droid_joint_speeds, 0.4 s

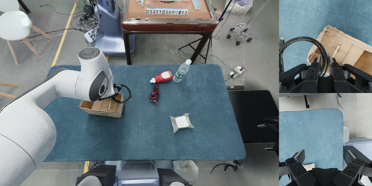R joints -12 -19 -29 -135 -11 116 11, 321 -562 299, -3 0 -100, -100 0 3, 85. L joints -3 1 -8 -127 -3 125 105, 503 151 225, -6 -4 -100, -38 93 -1, 15. Camera 257 -14 874, 38 2 -92, 6 -100 1

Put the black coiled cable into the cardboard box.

[0.00, 0.00, 0.00, 0.00, 0.00, 0.00, 0.00, 0.00, 0.09, -0.12, 0.11, -0.16, 0.04, 0.10, 0.46, 1.00]
